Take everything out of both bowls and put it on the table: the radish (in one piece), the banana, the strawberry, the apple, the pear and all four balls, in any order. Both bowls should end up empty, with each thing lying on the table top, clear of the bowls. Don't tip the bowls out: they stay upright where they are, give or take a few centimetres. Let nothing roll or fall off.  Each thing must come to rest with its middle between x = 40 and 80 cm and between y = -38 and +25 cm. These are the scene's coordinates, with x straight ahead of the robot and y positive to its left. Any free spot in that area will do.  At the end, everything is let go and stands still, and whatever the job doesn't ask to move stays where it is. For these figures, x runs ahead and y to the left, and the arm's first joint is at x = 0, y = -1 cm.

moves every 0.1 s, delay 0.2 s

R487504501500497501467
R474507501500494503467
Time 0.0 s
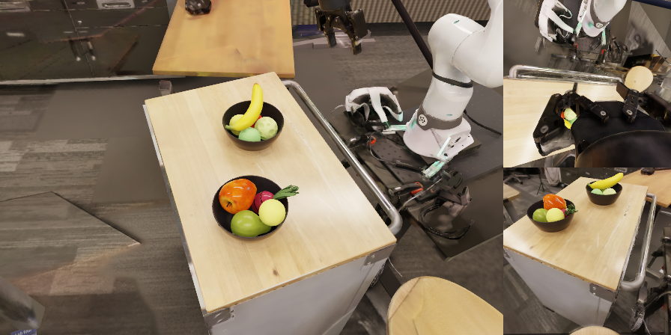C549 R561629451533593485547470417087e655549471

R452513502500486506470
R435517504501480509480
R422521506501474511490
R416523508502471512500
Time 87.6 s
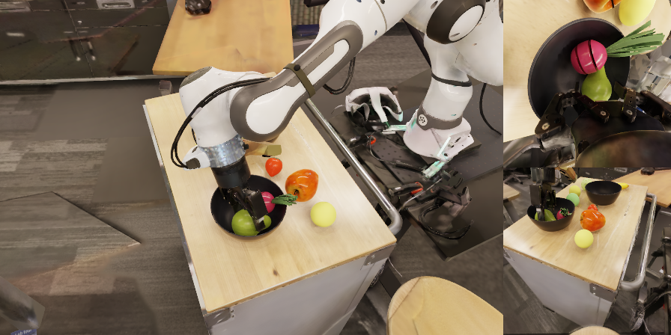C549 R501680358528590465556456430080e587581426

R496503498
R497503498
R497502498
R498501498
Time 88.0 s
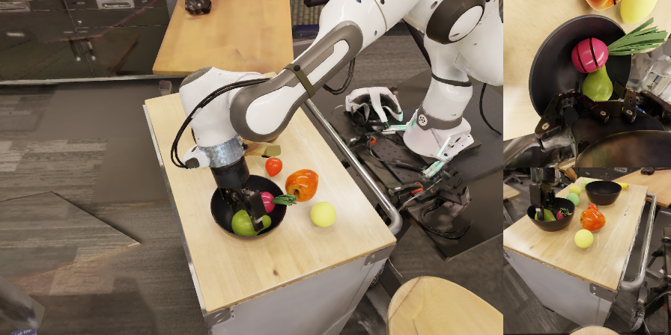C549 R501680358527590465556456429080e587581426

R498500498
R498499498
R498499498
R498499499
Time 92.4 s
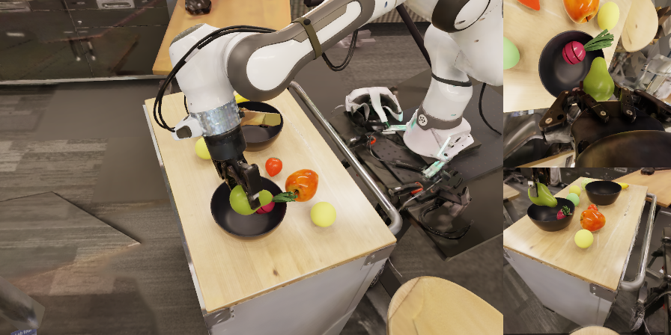C549 R500660358527590465555456429064e590575430

R506494510501502500490
R512486521503505501490
R524477540507511501490
R534468555509515502490
R545468567512520502490
R553471573513523503490
R559480575514525503490
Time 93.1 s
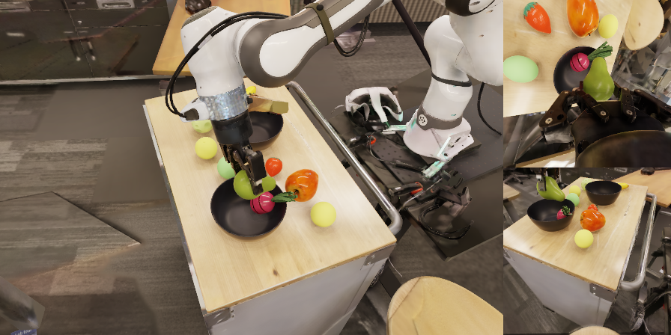C549 R505653373520594471544465417064e601565436

R562488576514526503490
R562500575514527503490
R560508574513527503490
R553526566512525503490
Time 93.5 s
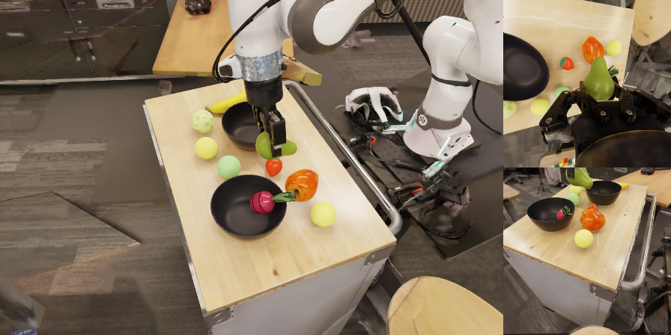C549 R517649393511598483524480405064e617554446

R547541558512524503490
R535554541510521502490
R524560527509518502490
R512556515506513501490
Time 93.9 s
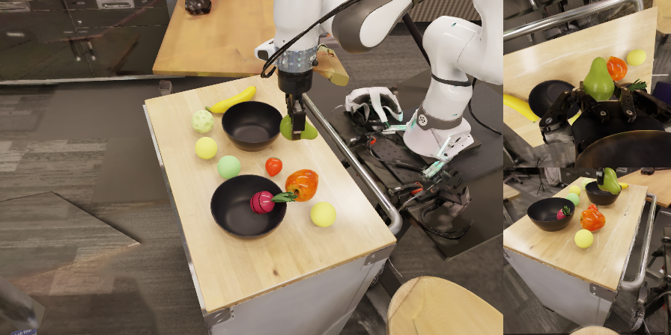C549 R531661412505600496499496400064e629549456

R505551508504509501490
R499541504502506500490
R496534503502504500490
R494524503501503500490
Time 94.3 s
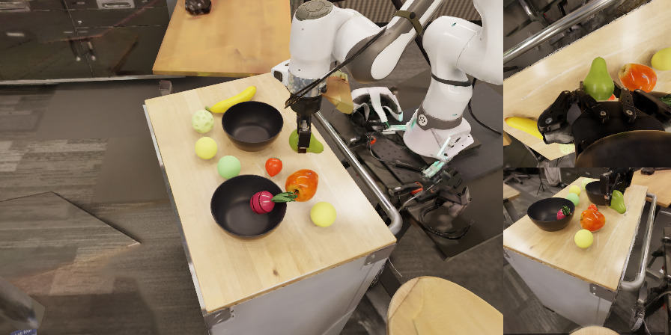C549 R535675414503600499491499400064e628549455

R494516502
R495509502
R496505501
R496502501
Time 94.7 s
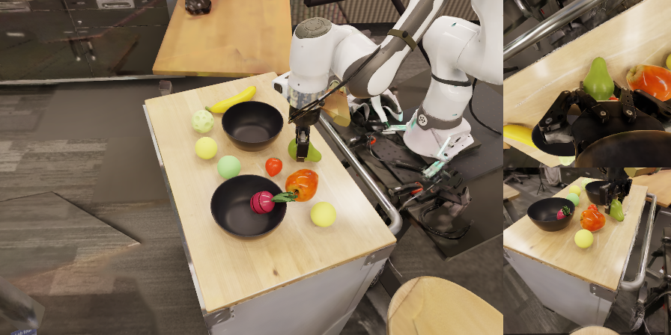C549 R534681414503600500490500400064e625550453

R496502501
R496502501500502499514
R496502501500502499512
R496502501500502499512
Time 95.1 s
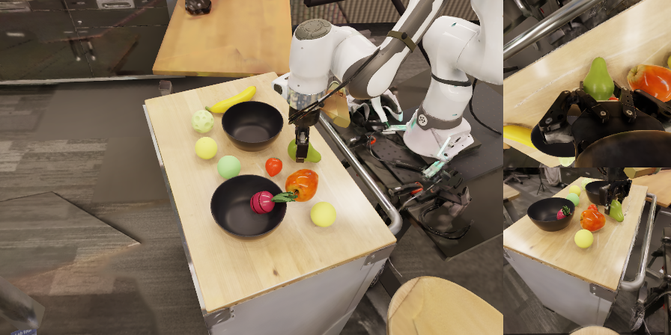C549 R534681415503600500490500401064e625550452

R496501500499501499506
R497500499
R497500499
hold
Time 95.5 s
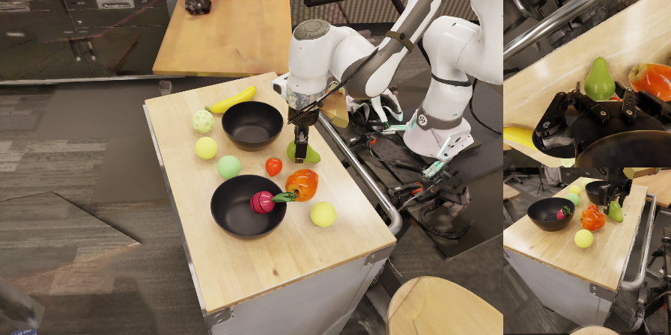C549 R533681415503600500488500401076e624550452

hold
hold
hold
R502499501
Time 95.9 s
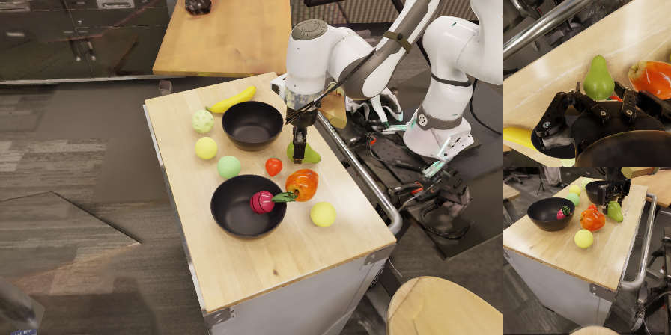C549 R533681415503600499488500401076e623551452

R502499501
R501499501
R502499501
R502499501
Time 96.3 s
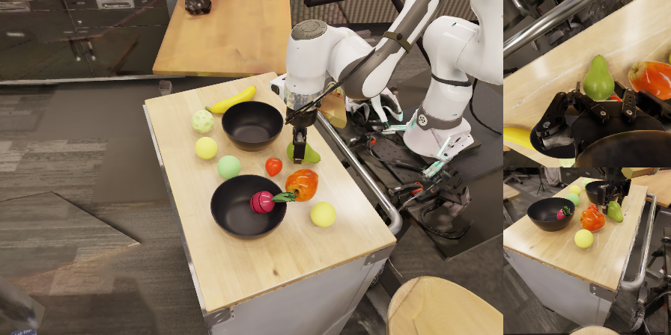C549 R533681415503600499489500401076e623551452

R502499500
R502499500
R502499500
hold
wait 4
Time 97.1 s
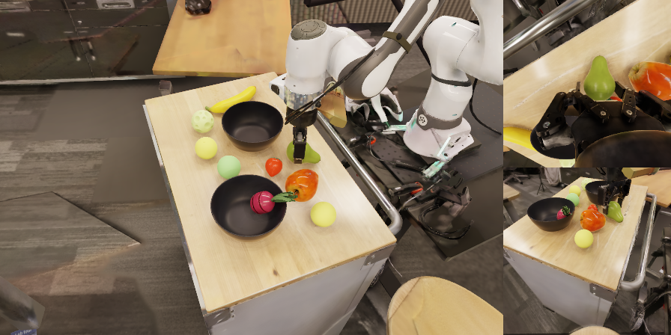C549 R533681415504600499489500401076e624550452

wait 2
R500487500
R500476500
R498454498502500500487
R496438497504499501487
R489429486508498501490
R484428476512497501500
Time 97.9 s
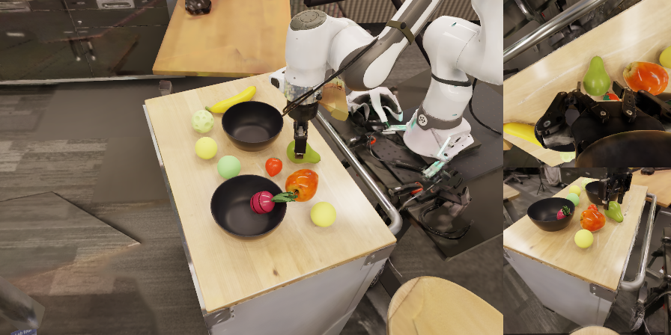C549 R533672414505600499490500400063e627550454

R475445457517496501500
R467463443520495501500
R459488432522495501500
R452507426524495501500
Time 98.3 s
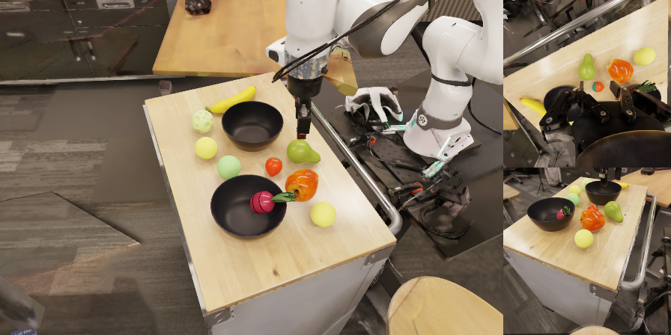C549 R530649405505599509497509400063e627550452

R447524425524495500500
R445532425523495500500
R447537431521496501500
R450538438518497502500
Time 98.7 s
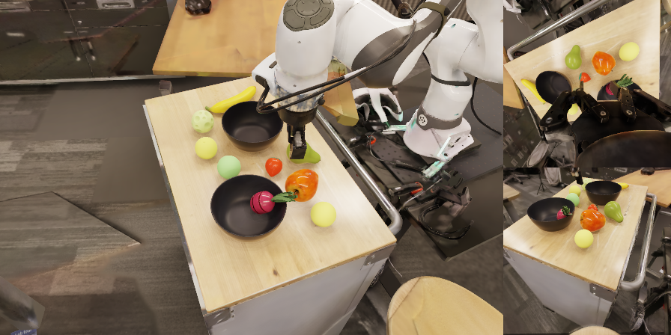C549 R520650382505595531507530405063e612560433

R457535450514499503500
R464531460511500503500
R472521474507501503500
R479513485505502503500
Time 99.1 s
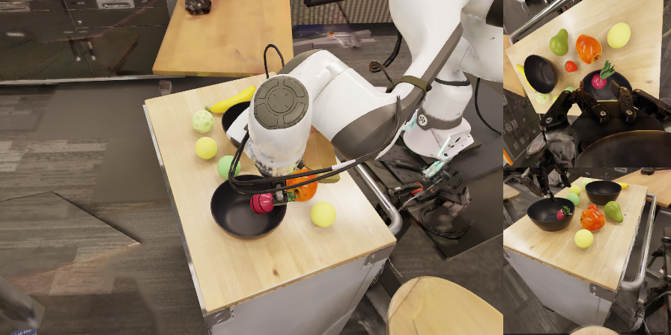C549 R513658369504591542511541409063e601574418

R484507493504502504500
R488504497503501504500
R490504499502501504500
R491506499502501503500
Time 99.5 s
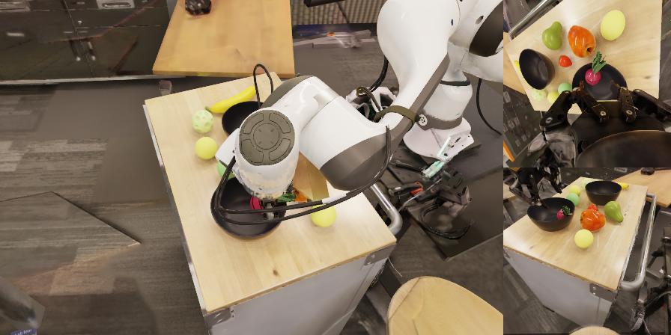C549 R510660365504590544511543410063e596581413

R493507499502502502500
R495507499
R497505499
R499502499
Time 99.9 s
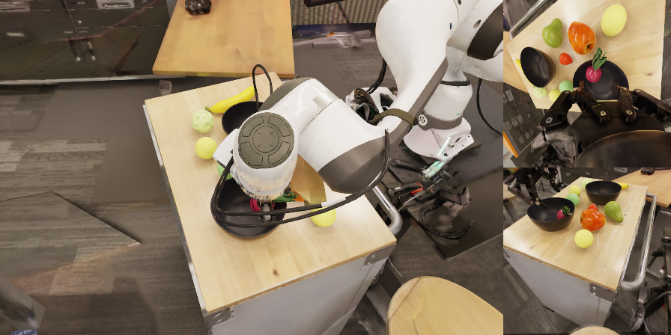C549 R508661365502589545509545411063e596583412

hold
R501498500
R502498500
R502499501
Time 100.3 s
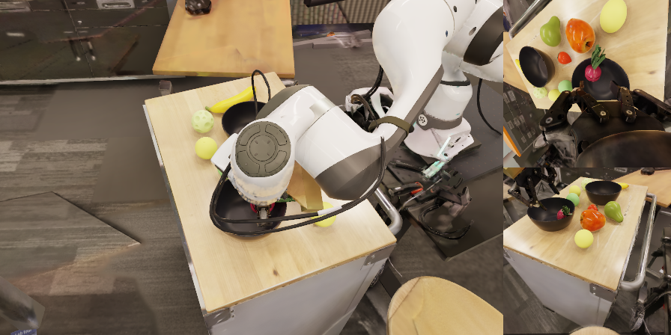C549 R507662365502589546508545411063e595584412

R502499501
R502499501
R502499501
R502499501
R502499501
R502499501
R502499501
R502499501
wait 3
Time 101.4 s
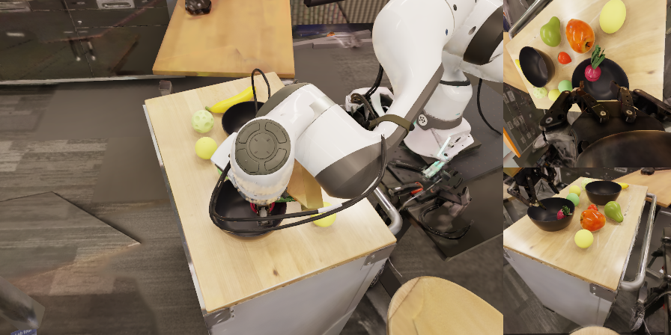C549 R507661365502589545508545411063e595584412

hold
hold
hold
hold
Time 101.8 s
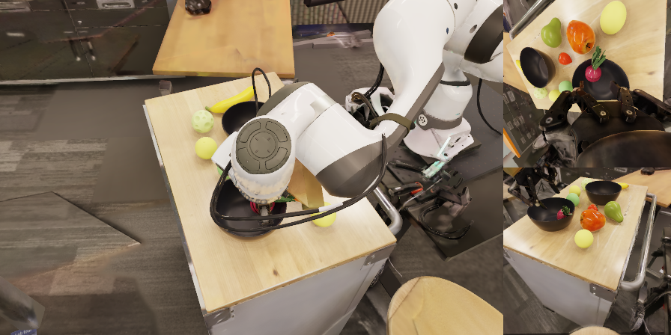C549 R508661365503589546508545411063e595584412

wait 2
R501514505501498501500
R503528511502497501500
R502538516502497501500
R501542520
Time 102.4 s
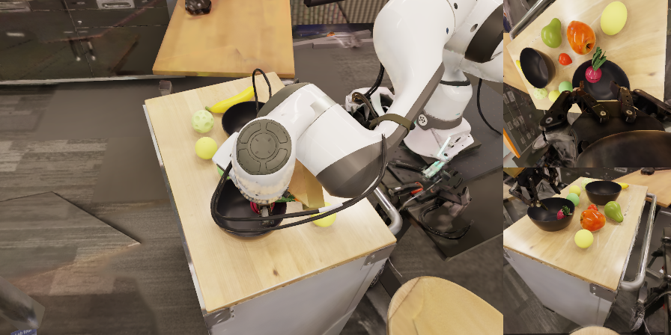C549 R508664366503589546509546411063e595583412

R500537520
R498530520
R497521516
R497516513
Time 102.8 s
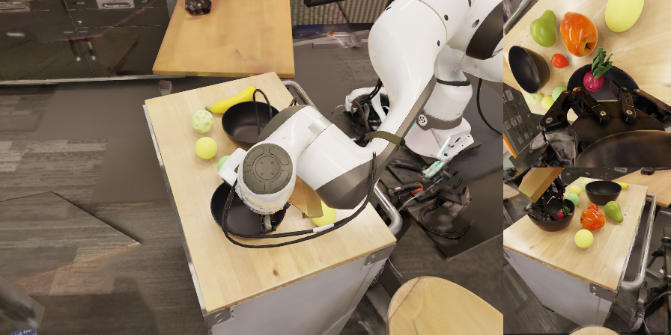C549 R509677372503588548511547413063e596582413

R497509508
R496503505
R496500502
R495499502
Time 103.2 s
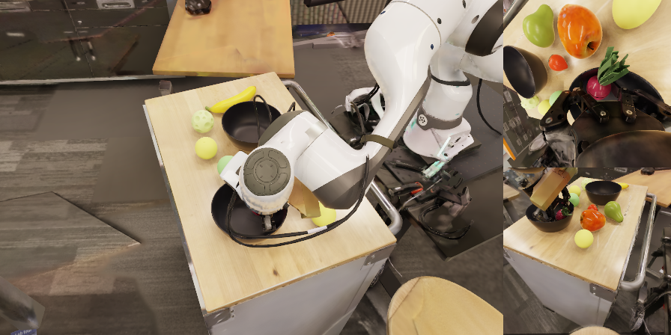C549 R510680374503588548511547412063e596581414

R495500501
R495500501
R496500501
R498500500
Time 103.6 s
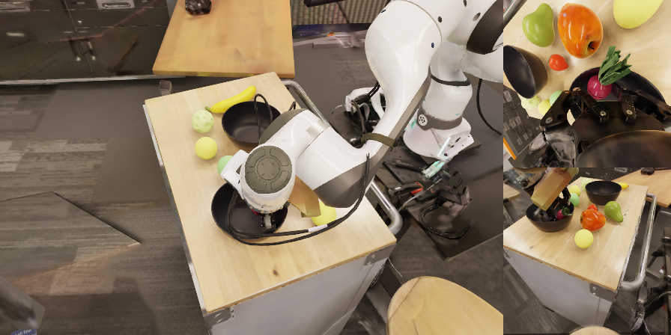C549 R509680374502588547511547412063e596581414

hold
hold
hold
R500500500500500501460
R500501500500500501460
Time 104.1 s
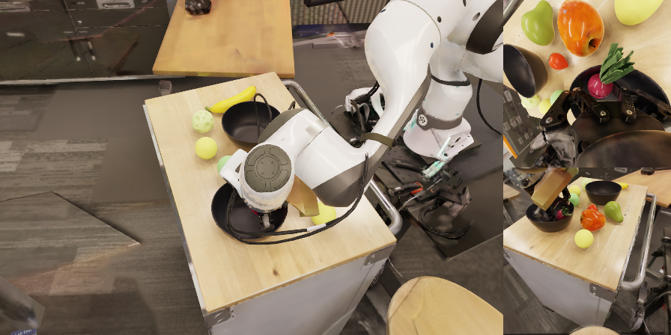C549 R508680374501588547510547412063e596581414

R500500500500500500460
R501500501500500500460
R500500501500500500460
R500500501500500500460
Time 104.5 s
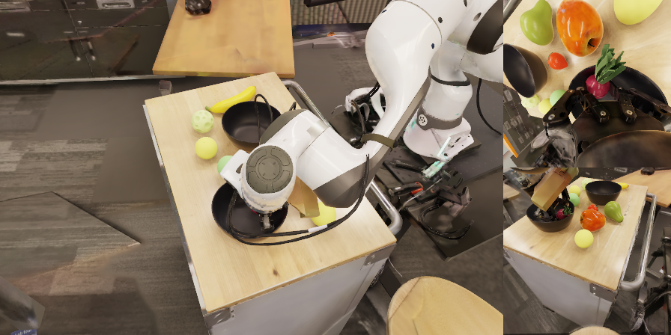C549 R508680374500588547510547412051e596580414

R500492497
R500485493
R500470490
R500457488
R501449491
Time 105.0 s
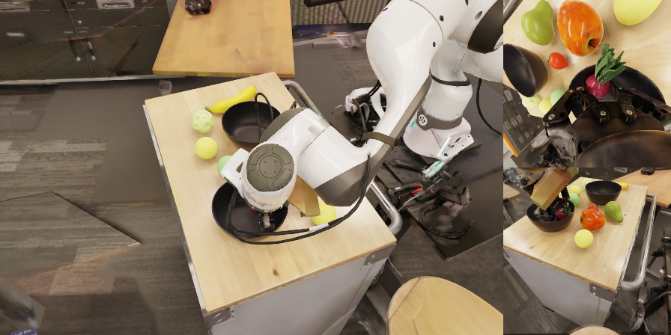C549 R508678373500589546510546412051e597579415

R501448494
R500463498
R500479499501499497490
R500493500501499497490
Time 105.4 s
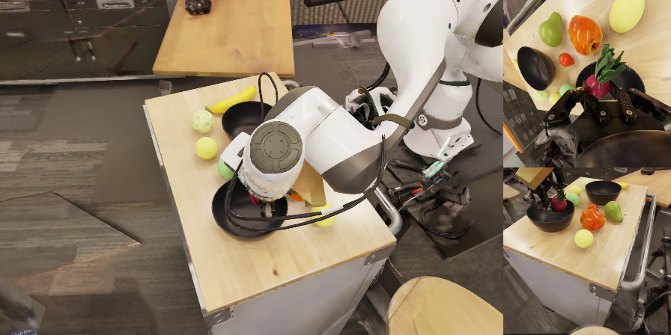C549 R508664371499589546507546412051e599577415

R500500500502498496490
R500501500502498496490
R500501499501498496490
R498501498501498497490
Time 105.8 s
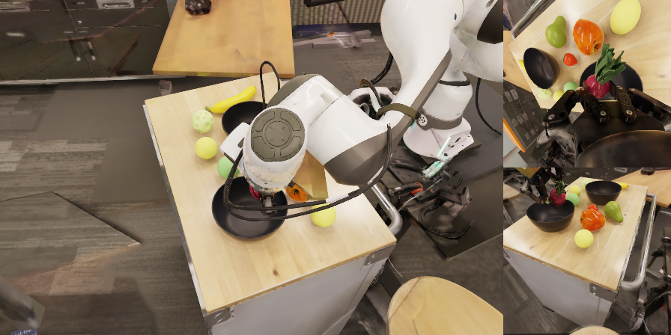C549 R509662371499588547508547412051e599577416

R497501497
R497501497
R498501497
R499501498
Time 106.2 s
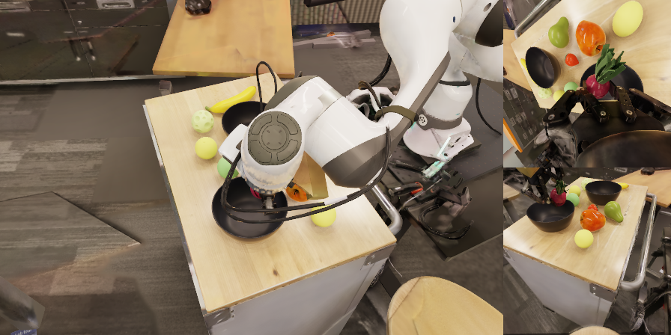C549 R508662371500588548511548413051e598578415

hold
hold
hold
R502499501
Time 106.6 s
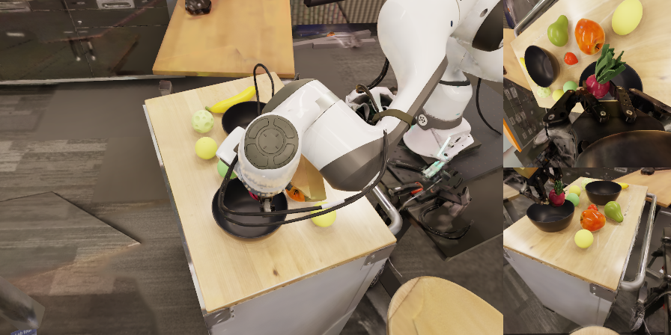C549 R508662371500588548511548413051e598579414

R502500501
hold
R490499508498505503490
R479499515497509507490
R462500525495517514490
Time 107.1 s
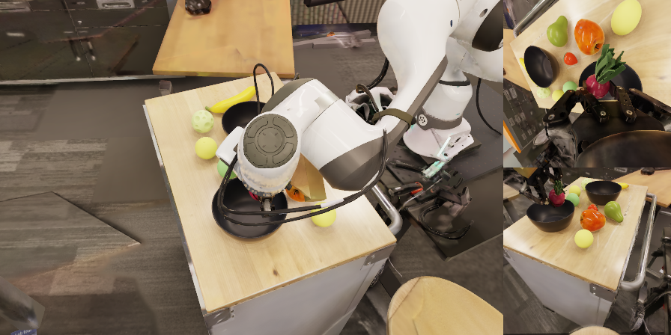C549 R508662371501588548510547412051e597579415

R449500530492524520490
R445502532490529523490
R446503532490532525490
R450504530490534526490
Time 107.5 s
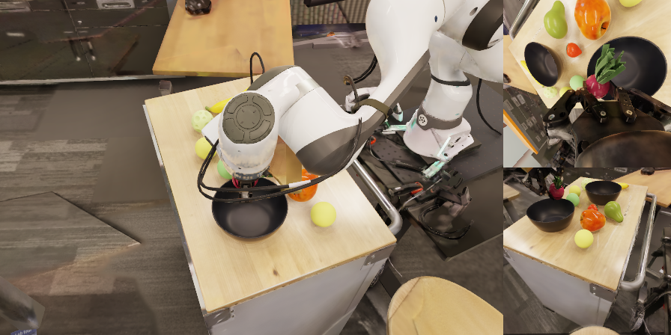C549 R494661380496590543486542410051e595579417

R452505528490534526490
R452511527489534526490
R451518527489533526490
R456530525490530524490
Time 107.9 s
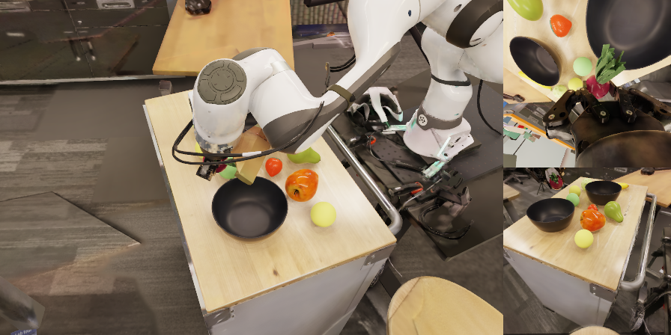C549 R476661392485592537444524420051e592580421

R461541521491527522490
R473546513494520516490
R481547506495514511490
R489540500497508507490
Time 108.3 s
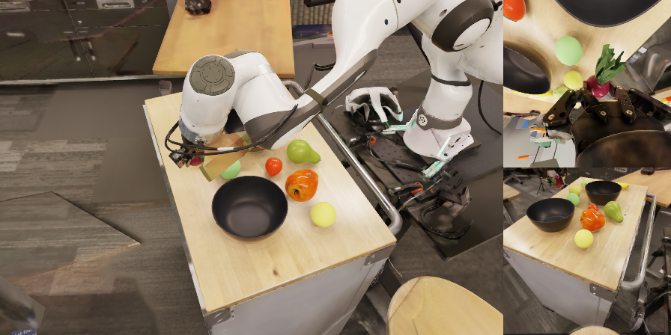C549 R465670400477591536425507435051e589582421

R493533498497505505490
R496523497498503504490
R497515497498502503490
R498509497498502503490
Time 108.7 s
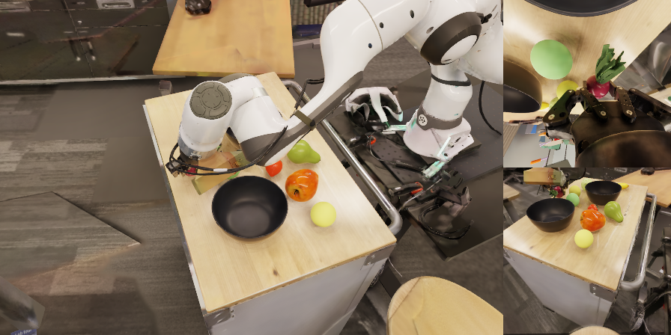C549 R463680401476590536421504439051e586587420

R498506497498502503490
R498504497498501503490
R498504497498501503490
R498504498498501503514
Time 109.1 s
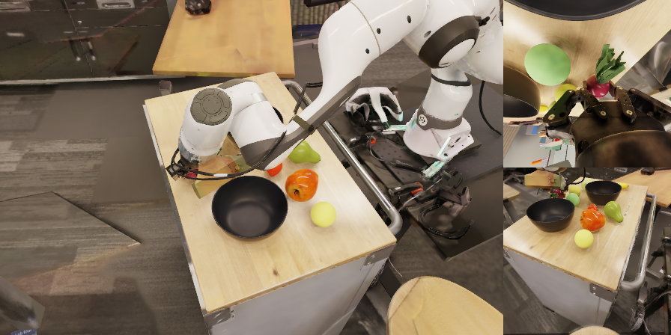C549 R463682400476590536421503439051e586588420

R499504498498501503511
R500504499499501502511
R501502500499501501505
hold
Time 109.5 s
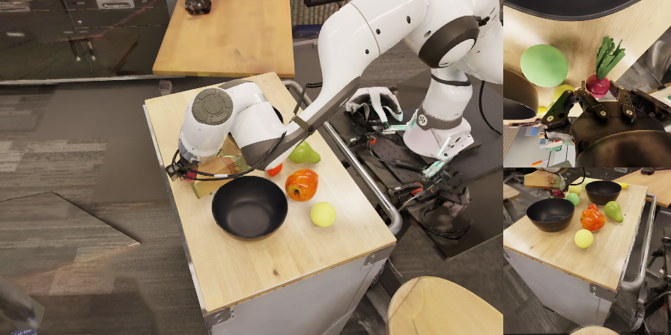C549 R462683400474590535420501440062e586588420

hold
hold
R501498500
R501498500
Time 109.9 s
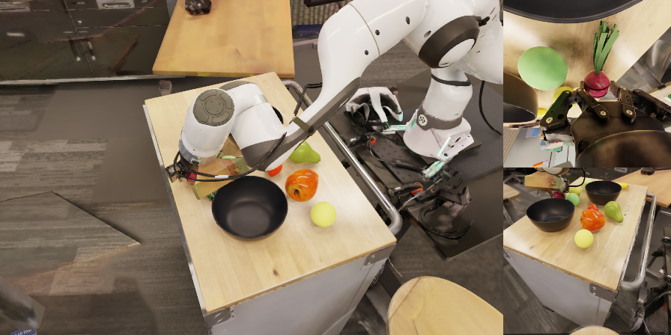C549 R462683400474590535420500440062e586587420

R501498500
R501498500
R501498500
R501498500
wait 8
R504490497
R506481493
R512465487500500499500
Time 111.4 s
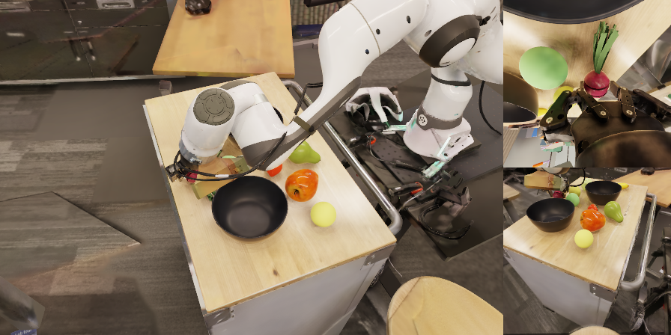C549 R462682400474590535420500440062e587586420

R516453483499500497500
R519450485493500493525
R520451488488500490525
R519459493483499487522
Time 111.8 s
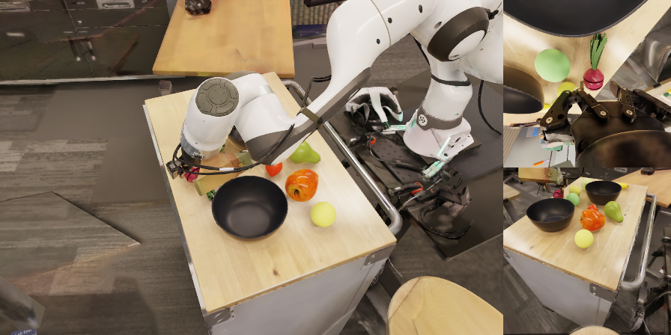C549 R466671395475591533420500441065e589582421

R519464498481498485512
R520468502481498484500
R521470503481498485500
R520472502483498487500
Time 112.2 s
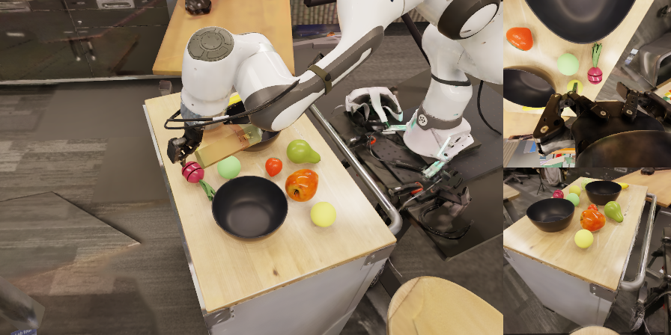C549 R472659394487598518419500442087e592575427

R519474501485497489500
R513483499490497493500
R507492497494498495500
R504499496496498497500
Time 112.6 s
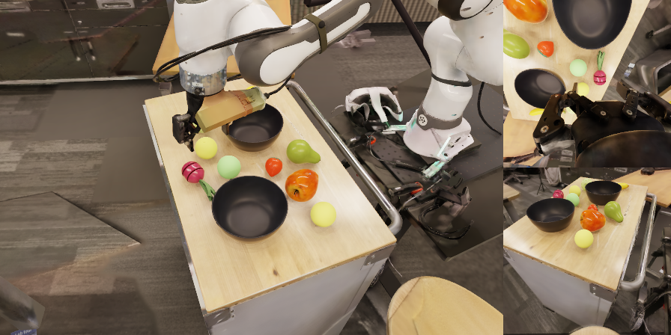C549 R478650396498600503419500441087e593571432

R501503496497498498500
R500503497498498498500
R499502498498498499500
R498501499
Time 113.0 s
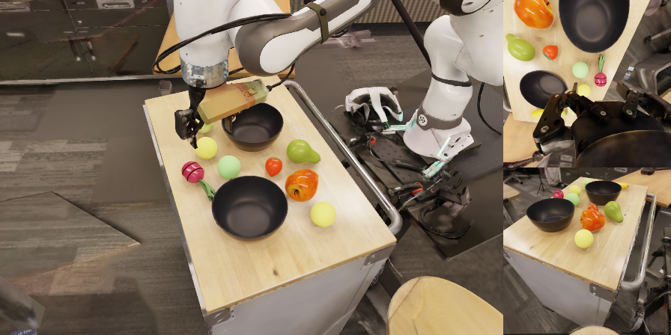C549 R479650395500600501419500441087e594570434

R497501500
R497501500
R498500499
R498500499
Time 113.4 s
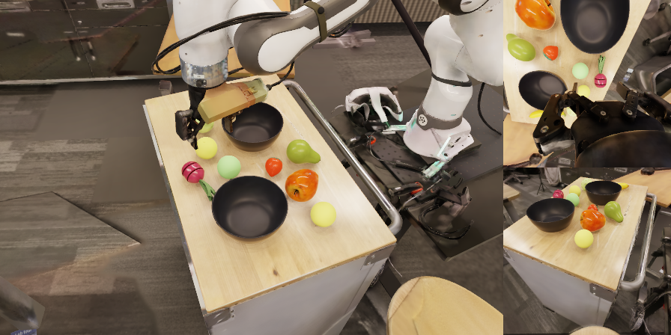C549 R479650395500600500420500440087e593570434

R498500498
R498500499
R498500499
R498500500
